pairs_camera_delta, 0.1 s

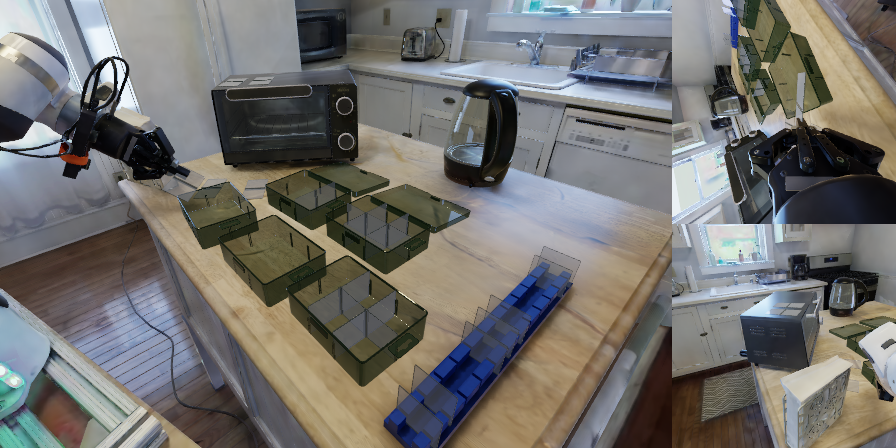R -323 -108 735, 82 45 34, -57 68 46, 2. Camera 384, -4 -84 -54

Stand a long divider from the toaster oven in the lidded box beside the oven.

position x=+21 y=-8 z=-13 rotation rx=-1.5 ry=-0.1 rz=+7.6 grip=-2
